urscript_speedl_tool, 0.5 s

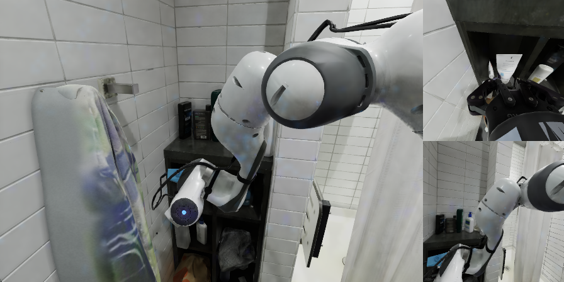R -68 518 714, -1 47 88, 100 1 0, 32. Camera 663, 0 38 92, 100 0 0

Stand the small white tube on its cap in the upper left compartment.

speedl(in_tool([-0.060, 0.008, 0.092, -0.24, 0.00, 0.12]), a=5)
rq_move(255)
